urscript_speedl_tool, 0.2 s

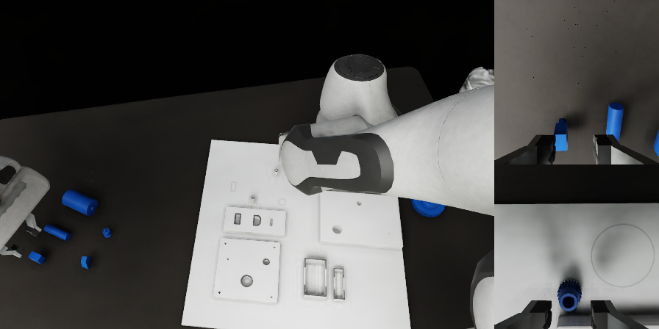R 157 722 433, 1 100 -3, 100 -1 -9, 29. L -394 715 294, 32 94 -13, 42 -2 91, 29. Camera 765, 0 85 53, 100 0 0

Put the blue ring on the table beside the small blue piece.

speedl(in_tool([-0.001, -0.002, 0.014, -0.01, -0.01, 0.01]), a=5) # right
rq_move(159) # right
speedl(in_tool([-0.023, -0.002, -0.007, 0.01, 0.72, 0.01]), a=5) # left
rq_move(159) # left
